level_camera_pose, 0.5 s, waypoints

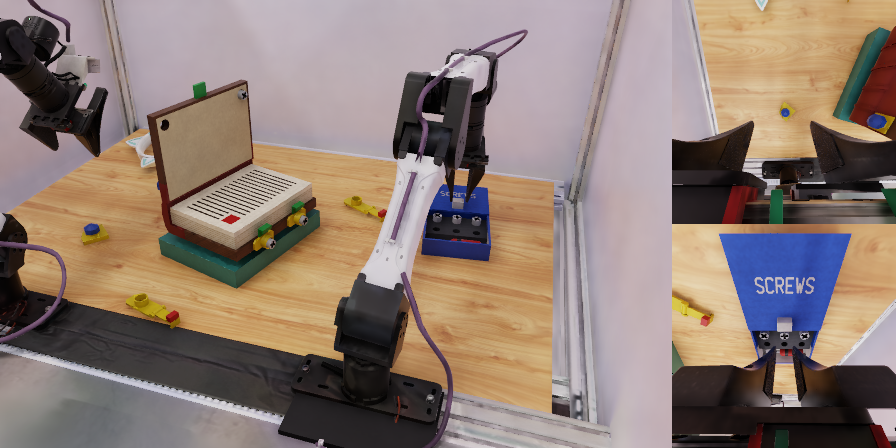R 239 540 1005, 2 99 15, 98 0 -18, 25. L -484 437 1008, 18 82 55, 95 0 -31, 89. Camera 623, 0 52 86, 100 0 0
R560635501502599515598500482025 L379609502518582555595500469089

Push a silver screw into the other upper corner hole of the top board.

R559639502502599515598501481025 L379609502519582555595499470089
